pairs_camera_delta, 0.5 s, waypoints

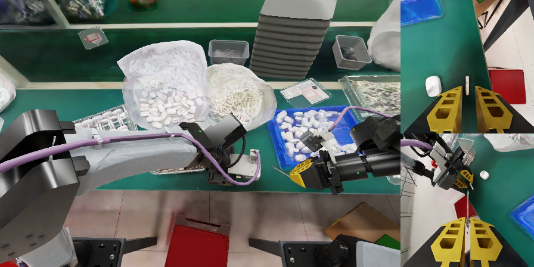R 240 106 443, -77 30 56, 48 -30 82, 4. L 100 125 529, 51 51 69, -19 85 -49, 17. Camera 546, -2 -48 -88

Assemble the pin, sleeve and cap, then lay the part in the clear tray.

R: position x=+0 y=+0 z=+0 rotation rx=-0.1 ry=+0.0 rz=+0.0 grip=-4 | L: position x=+5 y=+3 z=+8 rotation rx=+0.4 ry=+0.0 rz=-0.4 grip=-1
